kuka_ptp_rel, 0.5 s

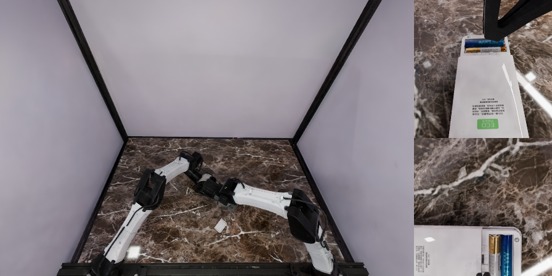R joints 63 127 100 -59 26 91, 292 -60 49, 40 -16 -90, -53 -84 -9, 0. L joints -32 154 128 -65 59 91, 351 12 16, -46 -73 -51, -84 54 0, 54. Camera -88 60 874, 69 -2 -72, -1 -100 3

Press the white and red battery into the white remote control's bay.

R: PTP_REL {A1 -0.01, A2 0.34, A3 0.53, A4 -0.37, A5 0.28, A6 -0.12}
L: PTP_REL {A1 0.00, A2 0.00, A3 0.00, A4 0.07, A5 0.01, A6 0.00}
L: GRIP(43.9)
